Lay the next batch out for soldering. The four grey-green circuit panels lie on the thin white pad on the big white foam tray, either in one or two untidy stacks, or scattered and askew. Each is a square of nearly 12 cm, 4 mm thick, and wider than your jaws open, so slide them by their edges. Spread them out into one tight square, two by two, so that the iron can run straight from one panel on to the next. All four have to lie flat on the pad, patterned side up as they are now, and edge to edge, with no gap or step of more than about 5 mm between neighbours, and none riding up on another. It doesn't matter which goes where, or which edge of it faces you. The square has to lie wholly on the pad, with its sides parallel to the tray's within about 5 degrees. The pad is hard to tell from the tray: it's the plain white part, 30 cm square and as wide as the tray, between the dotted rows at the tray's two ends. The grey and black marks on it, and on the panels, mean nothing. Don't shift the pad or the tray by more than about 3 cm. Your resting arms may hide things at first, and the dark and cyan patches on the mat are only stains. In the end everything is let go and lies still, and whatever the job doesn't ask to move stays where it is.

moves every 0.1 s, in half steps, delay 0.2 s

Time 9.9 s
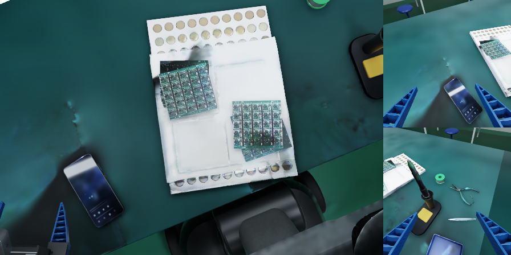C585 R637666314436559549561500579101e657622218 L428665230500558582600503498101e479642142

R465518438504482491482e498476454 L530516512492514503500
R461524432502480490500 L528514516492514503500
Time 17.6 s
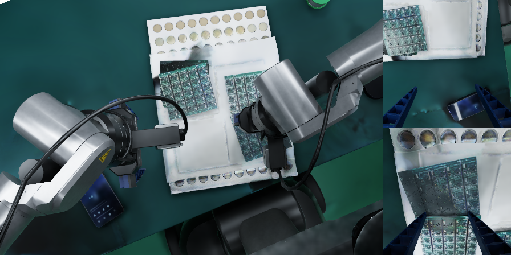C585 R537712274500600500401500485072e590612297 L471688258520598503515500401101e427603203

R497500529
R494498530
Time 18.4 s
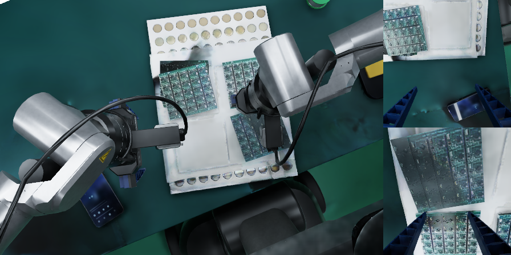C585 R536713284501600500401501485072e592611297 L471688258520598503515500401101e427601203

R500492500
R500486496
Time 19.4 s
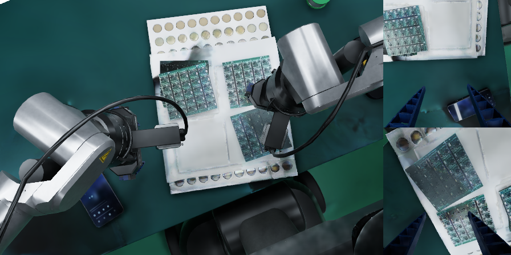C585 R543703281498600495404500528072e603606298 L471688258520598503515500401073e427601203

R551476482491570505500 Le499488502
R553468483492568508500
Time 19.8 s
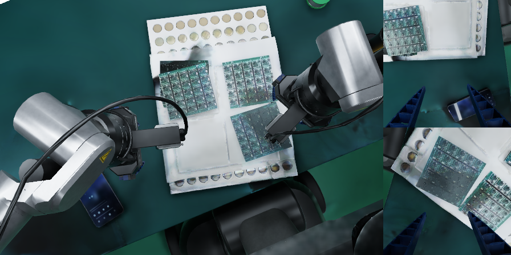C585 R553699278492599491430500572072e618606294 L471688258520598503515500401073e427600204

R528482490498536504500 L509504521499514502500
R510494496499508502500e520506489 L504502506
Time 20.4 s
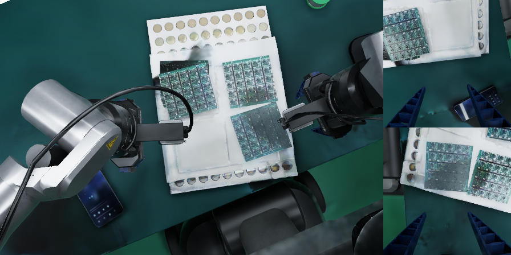C585 R560694275484599493458500591072e631603289 L472689261519598501507500400073e429602208

R515490495499520502500 L510506524501516503500
R530480491498542504500 L516512546502534505500
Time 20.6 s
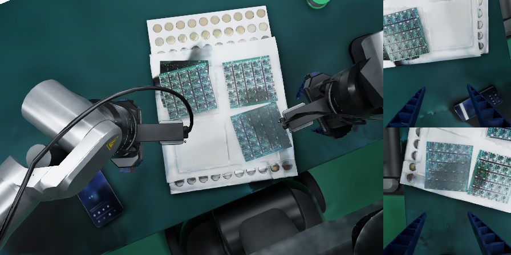C585 R560694275485599493458500591072e631602289 L472689261519598501507500400073e429602209

R529480488498540506500 L519516564502544510500
R524484490500530504500 L519518569502548512500
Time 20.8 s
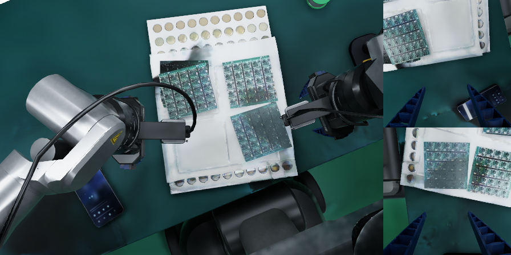C585 R562693275483598494468500595072e633601288 L473690264518598500499500400073e430603212

R513490495501516503500 L525520575502552510500
R503496497 L524522579504554510500
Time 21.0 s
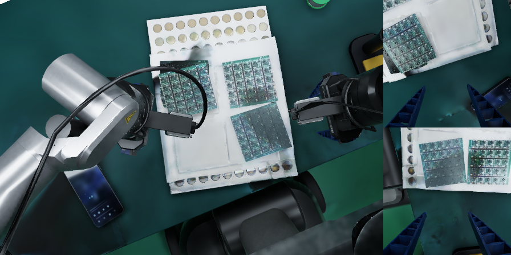C585 R565691274481598496482500598072e638599285 L475692271514599498482500402073e434606220

L525522582506556511500e562496580
L526522582506558511500e566492575
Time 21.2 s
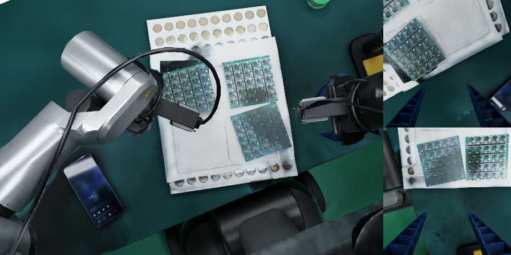C585 R566690274480598497486500599072e639598284 L478694278510599497463501407073e439608228

L522520583506558511500
L523520581509556510500
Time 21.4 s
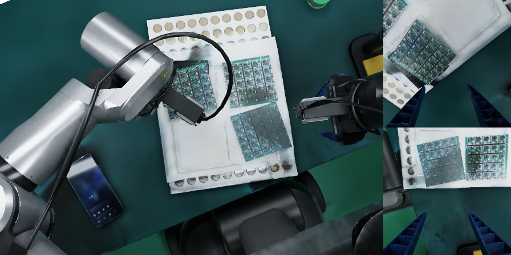C585 R566690274480598497486500599072e639598284 L480696287506600497444501417073e445608235

L522520578510552508500
L521520574508550506500
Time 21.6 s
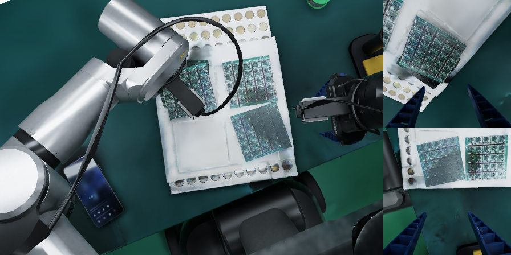C585 R566690274480598497486500599072e639598284 L483699295502600499427500431073e452609242

L519516564508544506500
L516514556508538506500
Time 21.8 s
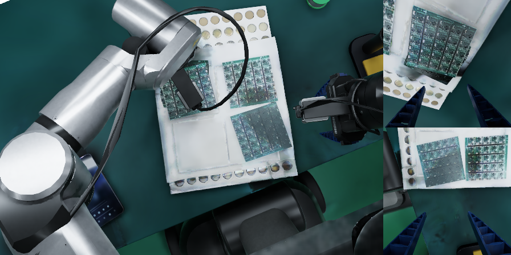C585 R566690274480598497486500599072e639598284 L485701303500600502415501447073e458610246

L511512546507530503500
L509510536506524502500
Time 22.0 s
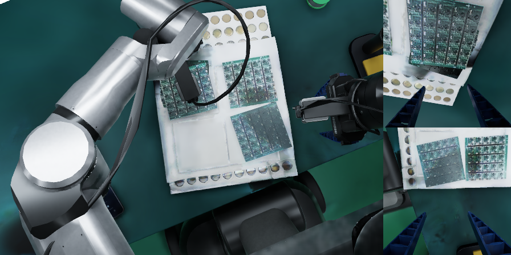C585 R566690274480598497486500599072e639598284 L487702309498600505408501461073e463611248

L503504519502512501500
L501500507
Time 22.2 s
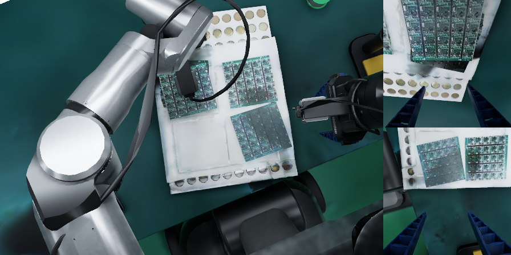C585 R566690274480598497486500599072e639598284 L489704313498600508404501471073e467612250

L497498503
hold
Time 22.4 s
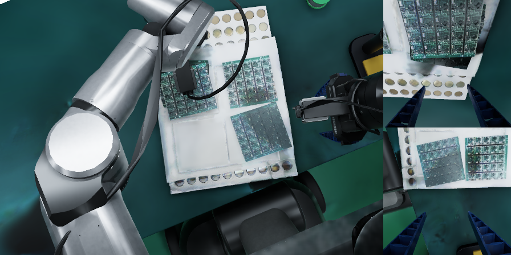C585 R566690274480598497486500599072e639598284 L489704315498600508403500474073e468613250

hold
L503508499
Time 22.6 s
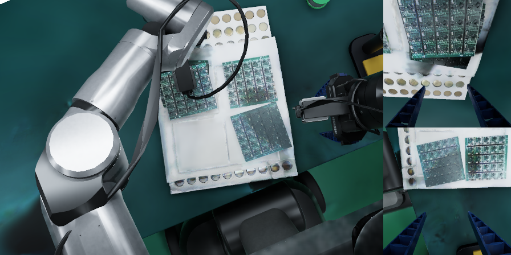C585 R566690274480598497486500599072e639598284 L489704315498600508403500474073e469613251

L505520498502502501500
L509534495502504501500
L508542492
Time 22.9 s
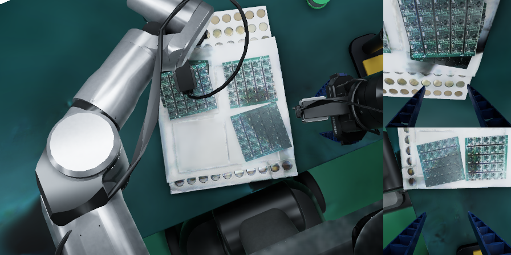C585 R566690274480598497486500599072e639598284 L489705315498600509403501474073e469613251

L502540494
L500536496
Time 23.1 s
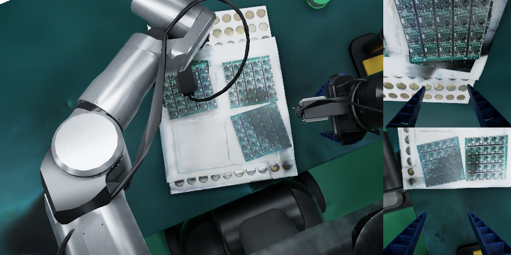C585 R566690274480598497486500599072e639598284 L490708315499600509403501475073e470615250

L499522497
L499512497
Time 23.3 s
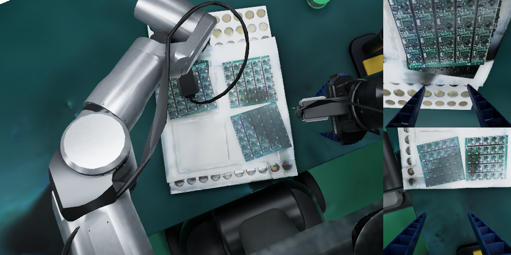C585 R566690274480598497486500599072e639598284 L491712314499600509403501476073e471617250

L497504501
L498504499
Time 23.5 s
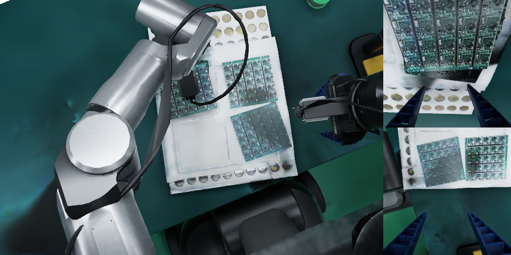C585 R566690274480598497486500599072e639598284 L491714314499600509403501476073e472618250

hold
hold
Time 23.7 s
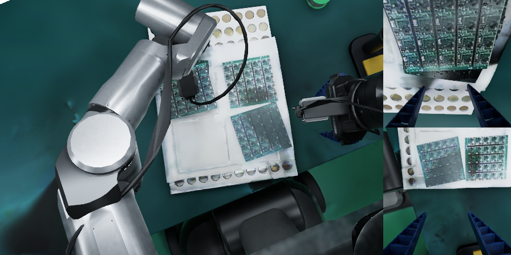C585 R566690274480598497486500599072e639598284 L491714314498600509403501476073e472618250

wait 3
L500504500
hold
hold
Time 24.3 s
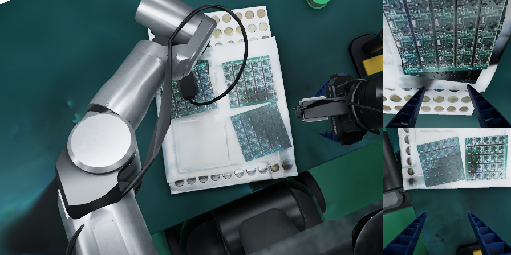C585 R566690274480598497486500599072e639598284 L491714314498600509403501476073e472618250

hold
hold
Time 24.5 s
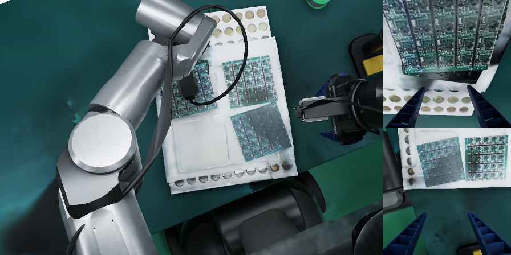C585 R566690274480598497486500599072e639598284 L491715314498600509403501476073e472618250

L500494500
L500486500
L500490496
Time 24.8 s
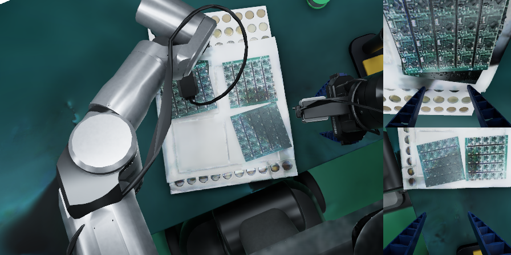C585 R566690274480598497486500599072e639598284 L491715314498600509403501476073e472618250

L499498491
L502500486
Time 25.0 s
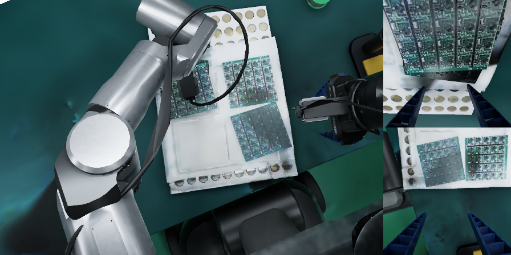C585 R566690274480598497486500599072e639598284 L491714314498600509403501476073e472618250

L501500483
L502498479
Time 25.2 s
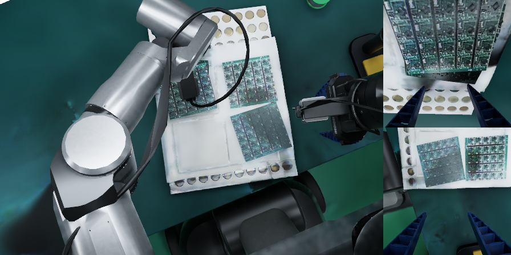C585 R566690274480598497486500599072e639598284 L491714313498600509403501476073e470618250

L504500476
L504500474
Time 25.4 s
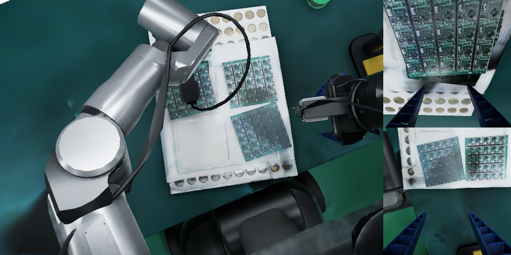C585 R566690274480598497486500599072e639598284 L492713311498600509403501476073e469617249

L503500473
L504500474497508501500
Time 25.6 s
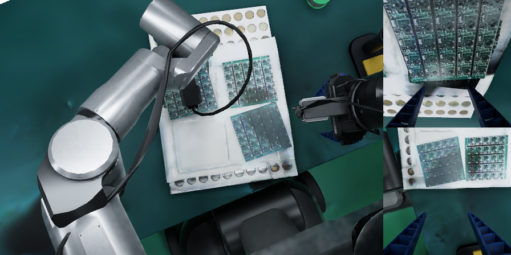C585 R566690274480598497486500599072e639598284 L492713309499600509403501476073e466617248

L508500475497514501500
L509500473500514500500
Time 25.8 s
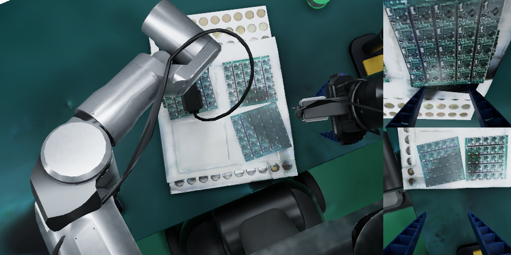C585 R566690274480598497486500599072e639598284 L493713306498600509403501477073e465617247

L507500473500510500500
L503500471
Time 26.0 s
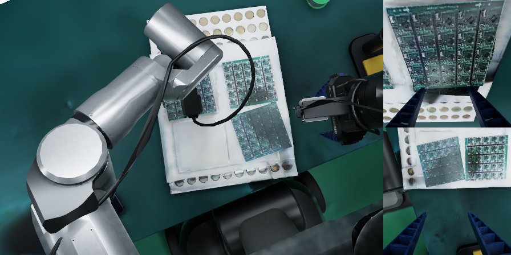C585 R566690274480598497486500599072e639598284 L494713304499600509402500482073e463616247

L501500470
L499500471
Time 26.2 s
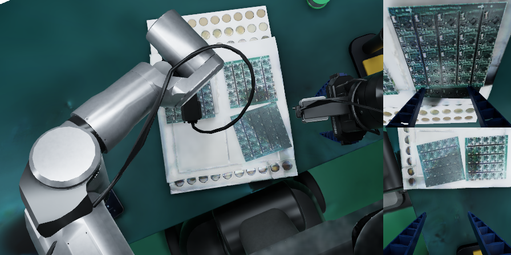C585 R566690274480598497486500599072e639598284 L495713301499600509401501485073e461616246

L501500472
L501500472
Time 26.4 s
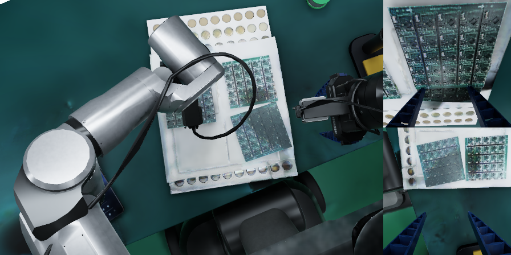C585 R566690274480598497486500599072e639598284 L495713298499600509401501485073e460616245

L501500470
L499500471e485508485
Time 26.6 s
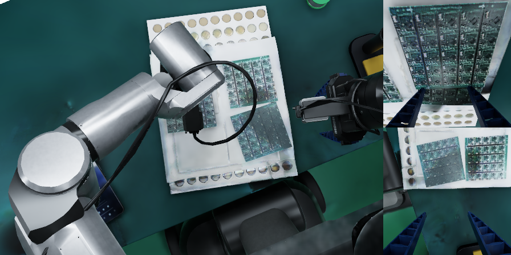C585 R566690274480598497486500599072e639598284 L496713296499600509401501485073e458616244

L499500471e485510485
L503500471
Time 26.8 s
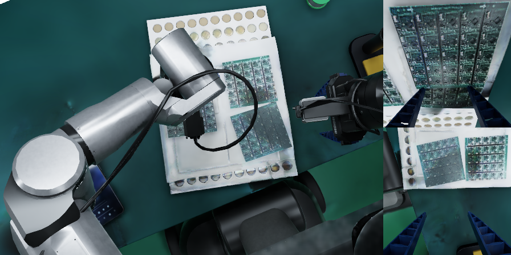C585 R566690274480598497486500599072e639598284 L496713293499600509401500486073e457616243

L503500471
L501500470
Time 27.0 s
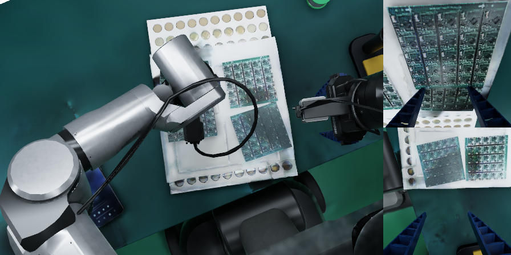C585 R566690274480598497486500599072e639598284 L496713290499600509401500485073e455617241

L500500470
L501500472
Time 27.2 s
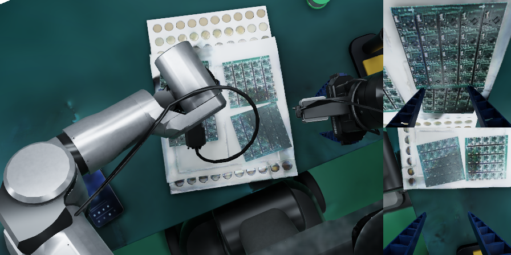C585 R566690274480598497486500599072e639598284 L497713288499600509401501485073e454617240

L501500472
L501500472
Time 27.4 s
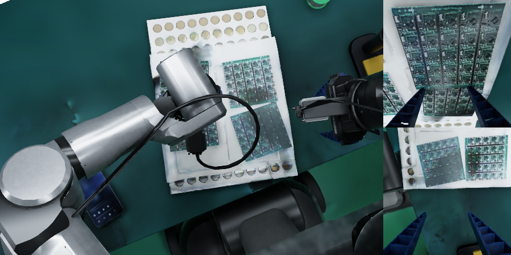C585 R566690274480598497486500599072e639598284 L497713285499600509401501485073e453617239

L499500471
L498498478
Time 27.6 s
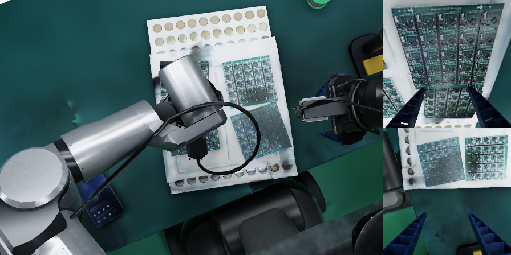C585 R566690274480598497486500599072e639598284 L498713282499600509401501485073e452617239

L499500482
L499498493
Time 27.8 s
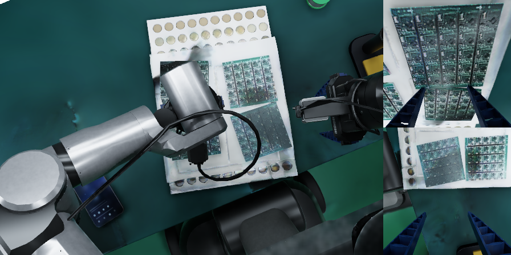C585 R566690274480598497486500599072e639598284 L498713280499600509401501485073e451617238

L496500498
L496492505
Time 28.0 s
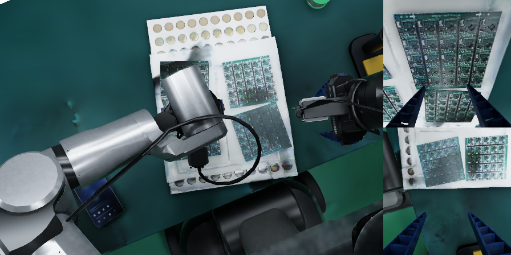C585 R566690274480598497486500599072e639598284 L498713278499600509401501486073e451617237

L495484507
R500500500498498499508 L489468517500486500507
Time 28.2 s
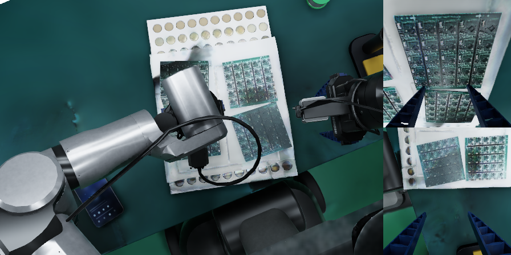C585 R566690274480598497486500599072e639598284 L498713278499600509401501486073e451617237

R500500500498498499508 L483456521498472499507
R497500501502500501505 L476462527496456498505
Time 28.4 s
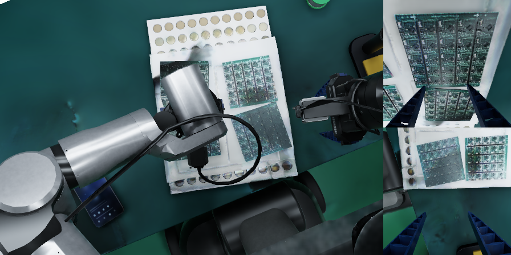C585 R566690274480598497486500599073e639598284 L498712279499600508401500484074e450616237

L471476527494446498500
R500500496 L467488527494438498500e506488511
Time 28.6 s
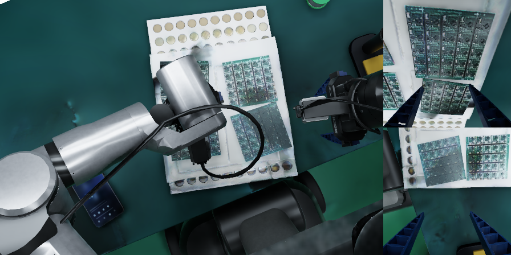C585 R566690274480598497486500599079e639598284 L496708280499600507404501472079e450614238

L468494530493432497500e509490510
L463496532493428495500
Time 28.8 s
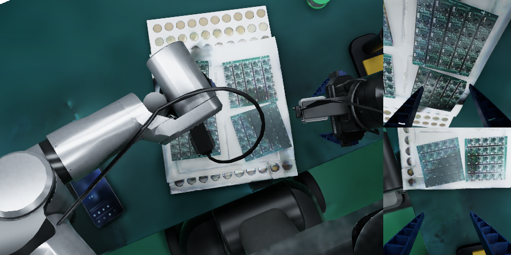C585 R566690274480598497486500599079e639598284 L493706283498600504412501452080e450614238

L463496532496424494500
L463498528497426492500
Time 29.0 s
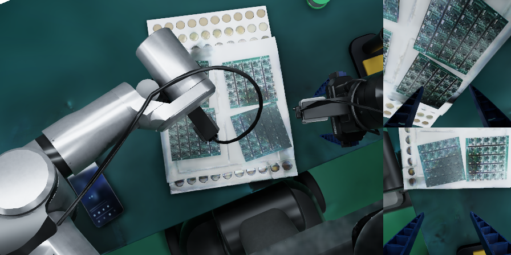C585 R566690274480598497486500599079e639598284 L489706286499600501427500431080e451613239

L465498527495428491500
R497504507 L468498526497434492500
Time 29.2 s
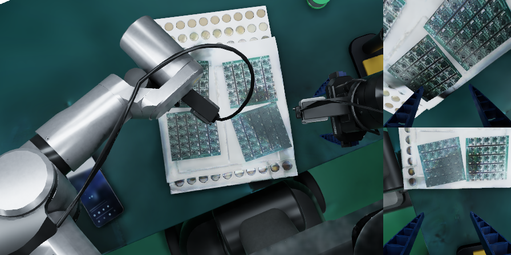C585 R566690274480598497486500599079e639598284 L485706289501600500449500414080e451613239

R492508514 L471498523499442493500
R494506510 L486498514500468496500
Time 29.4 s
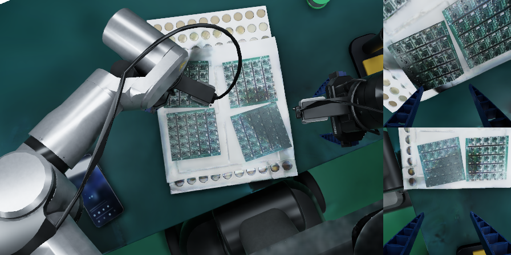C585 R566690274480598497485500599079e639598284 L482706291504600499472500404080e451614239

R497502503 L496498505501490498500
hold
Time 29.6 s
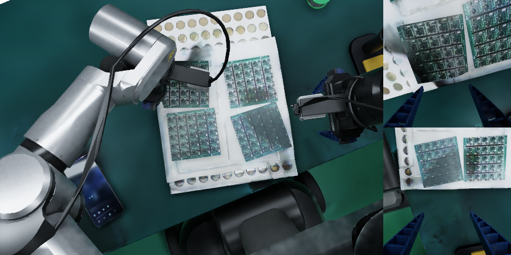C585 R565691275480598497486500599079e638599284 L479706293507600499489500401080e451615239

hold
L497496501
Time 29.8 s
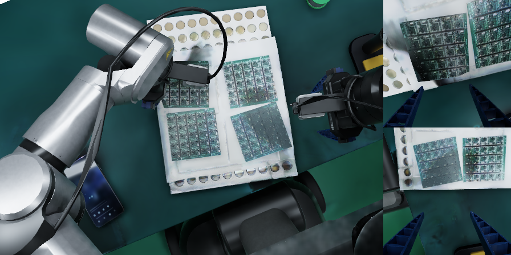C585 R565691276480598497486500599079e638599285 L479706293507600499491500400080e451615239

L497496501
hold
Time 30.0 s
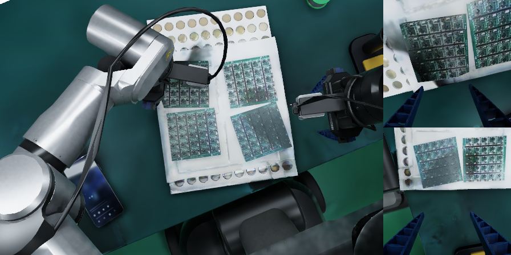C585 R565691276480598497486500599079e638599285 L479706293507600500492500400080e451615239

hold
hold
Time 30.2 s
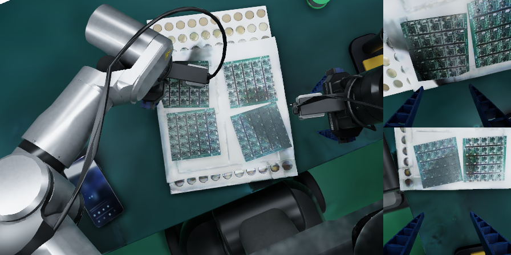C585 R565691276480598497486500599079e638599285 L479706293507600500492500400080e451615238

R493506512499500497500 L493500506501486498500
R486514524500500496500 L487500510499472497500
R479518535502500494500 L488500508499482497500
R478520536500498494500
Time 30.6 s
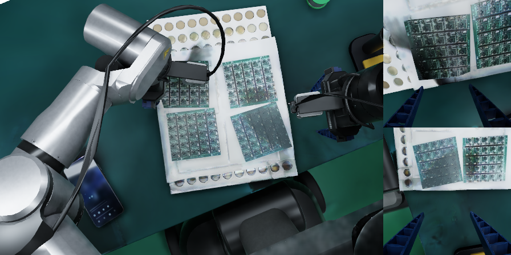C585 R564692277481598497485501599079e637600286 L478705294508600500499500400080e451615238

R475522539
R475524546502500494500
